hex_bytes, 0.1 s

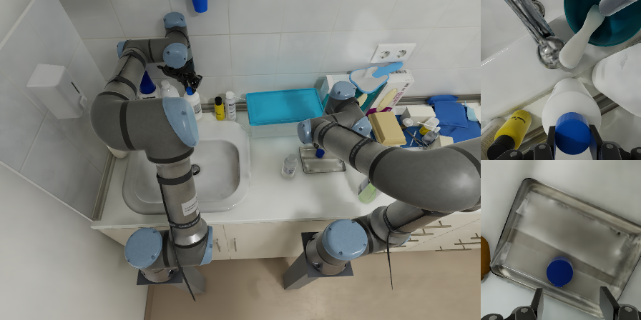R 340 920 638, 3 100 0, -89 3 -46, 57. L -229 815 864, 0 100 0, -89 0 45, 35. Camera 1015, -1 85 52, 100 1 0

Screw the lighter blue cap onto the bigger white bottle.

7FF7F88117F77FA80F5907FE80B802800800800FFF
